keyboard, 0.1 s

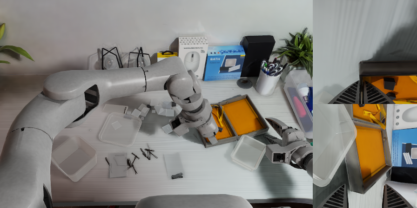R 405 842 620, -14 50 86, -7 -87 49, 60. L 200 857 577, 40 91 9, -23 0 97, 3. Camera 891, -1 75 66, 100 1 0

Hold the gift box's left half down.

R> z2 L> x3
